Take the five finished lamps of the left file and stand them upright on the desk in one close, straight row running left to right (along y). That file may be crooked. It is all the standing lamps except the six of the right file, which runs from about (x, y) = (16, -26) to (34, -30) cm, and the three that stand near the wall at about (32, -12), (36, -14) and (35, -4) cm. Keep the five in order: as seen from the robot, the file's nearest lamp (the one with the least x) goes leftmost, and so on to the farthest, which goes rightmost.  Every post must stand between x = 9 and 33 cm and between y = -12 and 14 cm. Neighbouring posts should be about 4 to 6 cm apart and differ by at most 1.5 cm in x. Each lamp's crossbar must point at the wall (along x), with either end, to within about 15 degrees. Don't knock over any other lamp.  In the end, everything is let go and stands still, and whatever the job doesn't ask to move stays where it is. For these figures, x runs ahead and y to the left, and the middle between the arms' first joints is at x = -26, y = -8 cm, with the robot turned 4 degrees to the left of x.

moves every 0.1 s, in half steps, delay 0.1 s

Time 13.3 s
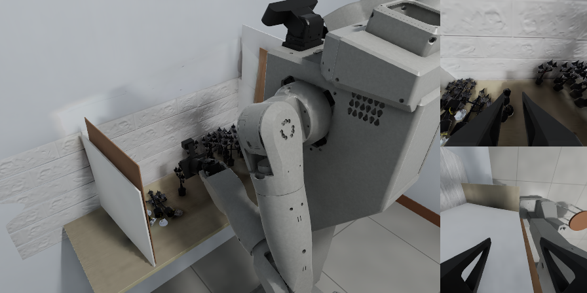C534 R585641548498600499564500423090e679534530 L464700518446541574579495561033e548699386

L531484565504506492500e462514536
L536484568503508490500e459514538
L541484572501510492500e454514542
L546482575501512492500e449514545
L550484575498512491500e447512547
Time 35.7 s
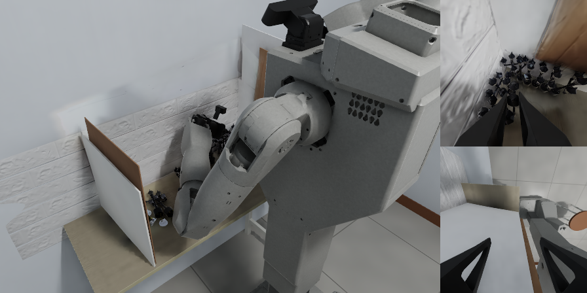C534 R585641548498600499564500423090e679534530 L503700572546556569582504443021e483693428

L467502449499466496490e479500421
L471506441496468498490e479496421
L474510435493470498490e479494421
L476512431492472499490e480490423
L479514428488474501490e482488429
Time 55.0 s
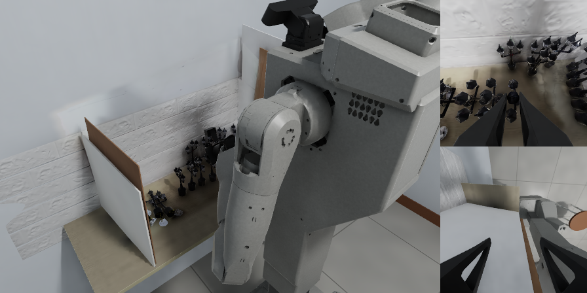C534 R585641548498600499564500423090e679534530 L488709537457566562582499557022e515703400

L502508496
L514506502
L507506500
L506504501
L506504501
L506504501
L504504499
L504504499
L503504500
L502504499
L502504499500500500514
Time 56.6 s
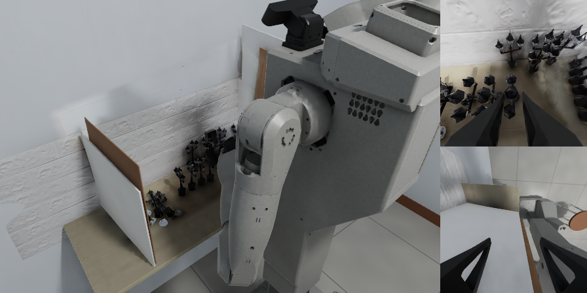C534 R585641548498600499564500423090e679534530 L489712537458567561582500557033e519703399

L499478496
L504466489
L509444498504506502500
L515436506507510502500e515502506
L513448535508514504500e500502527
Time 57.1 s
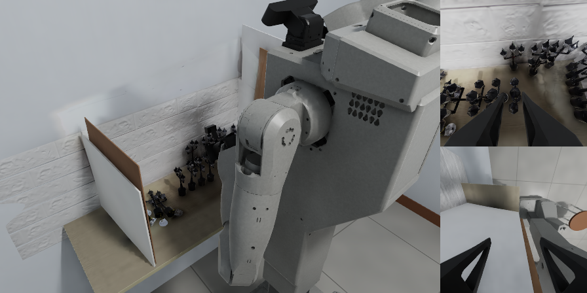C534 R585641548498600499564500423090e679534530 L490703536458565563584501555033e518703401

L515464561511516504500
L521484564507518502500
L507484570505514504500
L505492571502512503500
L512498576501514502500
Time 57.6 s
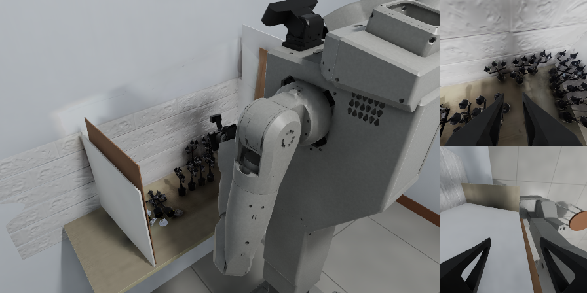C534 R585641548498600499564500423090e679534530 L494699550466562571590500544033e514703410

L516498575501514502500
L514496579501512502500
L514496576500510500500
L516494578
L516494575e483486570
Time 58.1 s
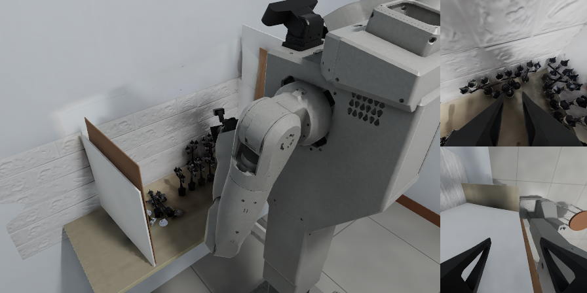C534 R585641548498600499564500423090e679534530 L497700567472562573594501535033e508702424

L520496567e482486563
L512492556
L498492544
L505496536
L507494530
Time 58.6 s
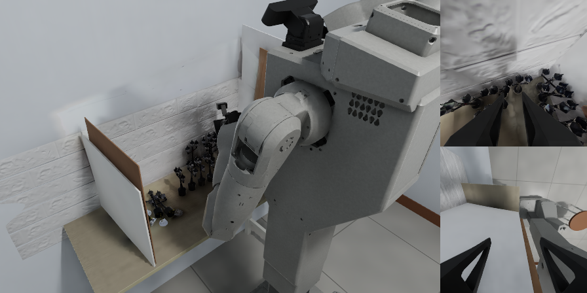C534 R585641548498600499564500423090e679534530 L501700579473562573594500535033e507699436

L507494522
L504496519e485492516
L503498518e482492516
L502498519
L496498518
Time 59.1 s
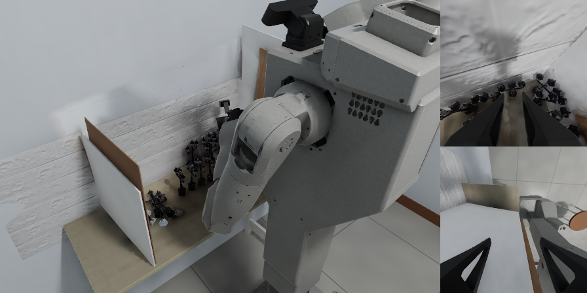C534 R585641548498600499564500423090e679534530 L503700584474562574594500534033e506698440

L498500517
L498498511
L502496506
L502494503
L501496504
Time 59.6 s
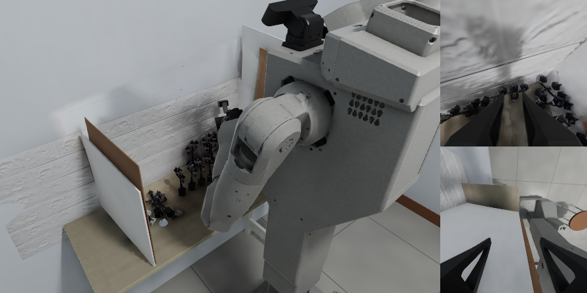C534 R585641548498600499564500423090e679534530 L502701585473562574594500535033e506697442

L501496504
L501494504
L501496502
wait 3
L496514511500492500500
L493530520500486500500
L496538525499488498500
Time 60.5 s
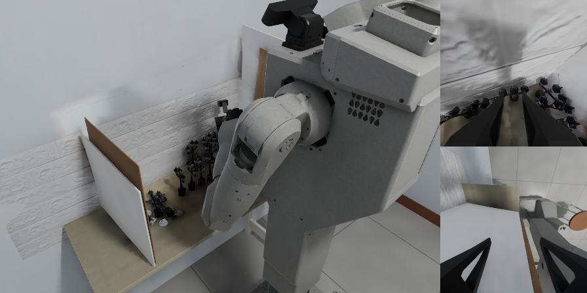C534 R585641548498600499564500423090e679534530 L501703587469561573592500539033e507697443

L498534521
L494524515
L491518512
L493518510
L495514506
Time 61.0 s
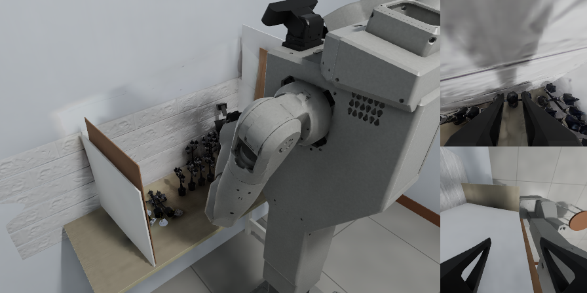C534 R585641548498600499564500423090e679534530 L500709591468562572591499541033e509697446

L498506501
hold
L500500500500500500477
L499502498500500500477
L499502498501500502488
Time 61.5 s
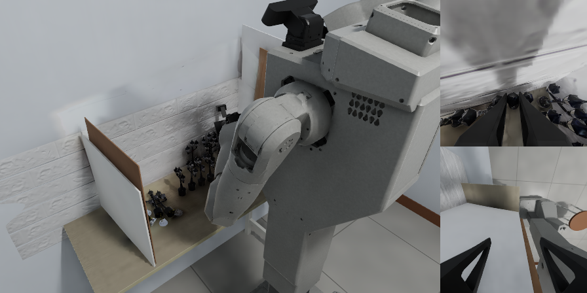C534 R585641548498600499564500423090e679534530 L500710592468562572591500541020e508696446

L500500500501500502490
L500500500498500501490
L498500501500500500490
L502496499
L503490498
L508484497
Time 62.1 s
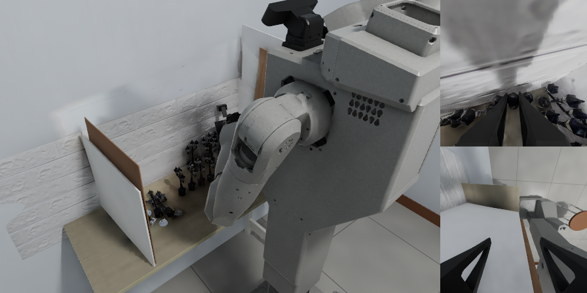C534 R585641548498600499564500423090e679534530 L500709592468561572591500541020e508696446

L509482496
L505490496
L504496499
hold
hold
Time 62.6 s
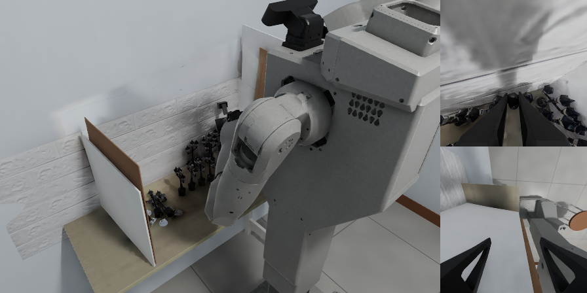C534 R585641548498600499564500423090e679534530 L501706592467561572591500541020e508696447

hold
Le503500500
L500498500502502499490e500500497
L498496501504506499490e497502492
L497494502506510498490e492502489
L496492501509512498490e490504483
L493494498509514498490e486506478
L491496494510516500490e484506472
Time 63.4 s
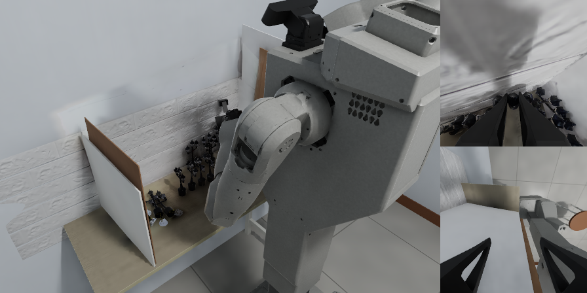C534 R585641548498600499564500423090e679534530 L502703593476557579595496532020e507697445

L492492493512520499490e483506470
L494488492514522499490e483506468
L493484488514524502490e479506466
L495484484514526502490e478504464
L498484477512528503490e477504462
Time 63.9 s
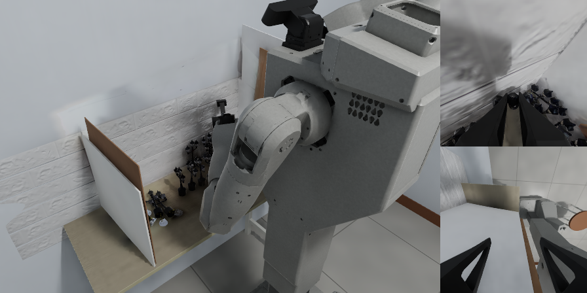C534 R585641548498600499564500423090e679534530 L503699592495548588599493510020e504698438

L501488472511530504490e479504461
L507494465508532504490e479504458
L508498457506534505490e479502458
L507498450505534506490e478502457
L508502444502534509490e478500457
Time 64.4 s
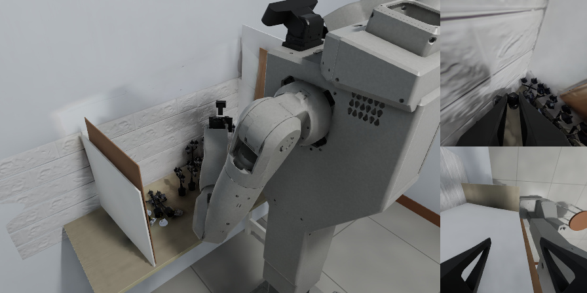C534 R585641548498600499564500423090e679534530 L505696584520542589598497480020e498699430

L510506440499536508490e479500458
L511510437498536507490e480498460
L507512432496534508490e480498460
L506516428494532509490e480498460
L505518429492530509490e481496462
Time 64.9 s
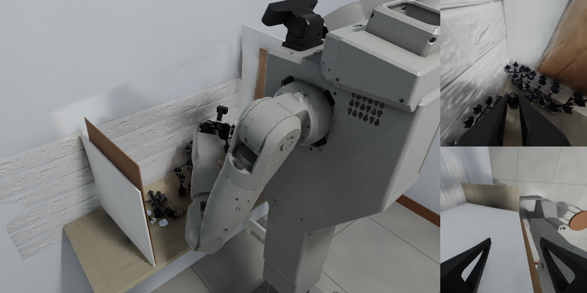C534 R585641548498600499564500423090e679534530 L509698568543546578587502451020e494698421

L503518430492530509490e482496466
L500518433492528509490e483496468
L498516437490524507490e486496471
L499516441490520507490e487496472
L497514450492516506490e489496476
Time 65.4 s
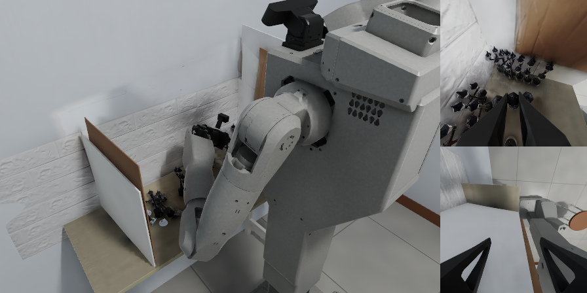C534 R585641548498600499564500423090e679534530 L509701553556555562574502432020e490698415

L498512457494514505490e493498480
L496510468495510504490e494498485
L497506480497506502490e496498491
L499504488e498500494
L500502493
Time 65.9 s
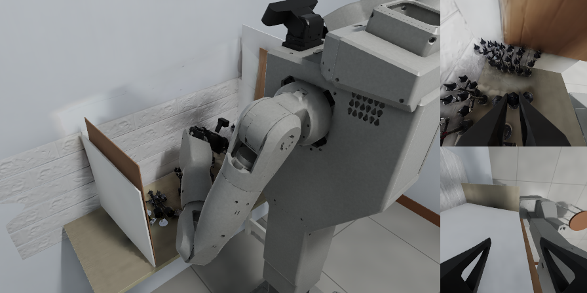C534 R585641548498600499564500423090e679534530 L509703547559559556569501427020e489697412

L499504496
L499504496
L499504496
L499502496
L500502497
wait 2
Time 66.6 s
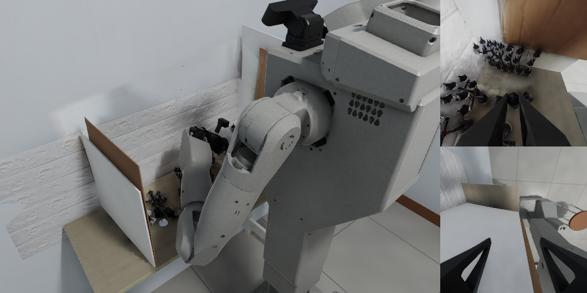C534 R585641548498600499564500423090e679534530 L509703546559559556568501427020e487696412

hold
L484504499498518501490
L469508498495532504490
L461506504496522505490
L455496513502506506490
L476506505502506503490
L487518500498508501490
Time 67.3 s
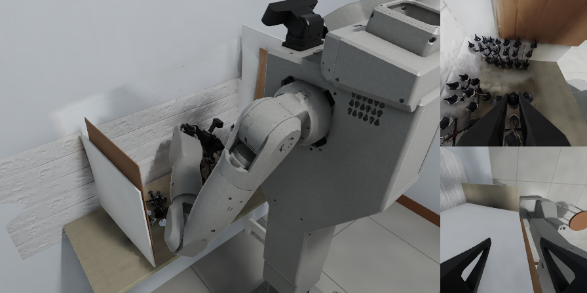C534 R585641548498600499564500423090e679534530 L503705546565561545556502417020e480693416

L488516501497506500490
L490508503
L492504503
L495508504
L497512502
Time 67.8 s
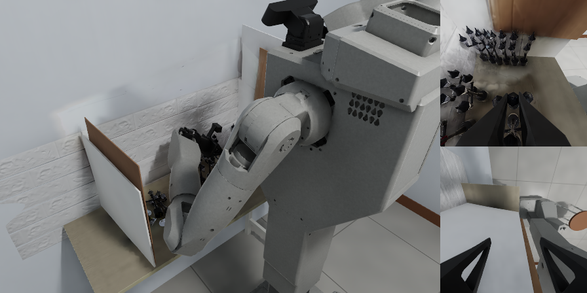C534 R585641548498600499564500423090e679534530 L502709545567562542553500415020e480693416

L497514500
L498508501
L498504504
L498502504
L498502504
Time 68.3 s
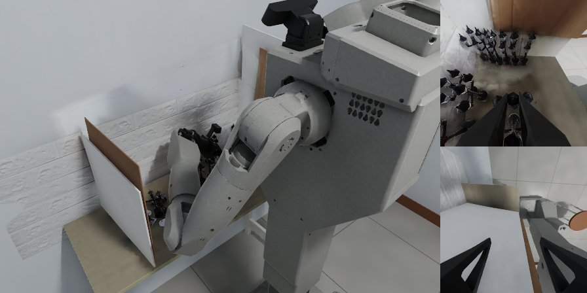C534 R585641548498600499564500423090e679534530 L502710545567561542553500415020e480693416

L498502504
L496500505
L497502502
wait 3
L498502501501500502514
L498502501501500502514
L500502500500500500511
L508494497
L505496496
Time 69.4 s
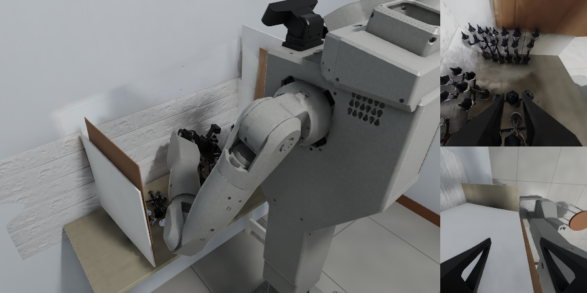C534 R585641548498600499564500423090e679534530 L501711546566562543554501416032e480693416

L503496498
hold
L500480500
L500462500
L505450496502488499500
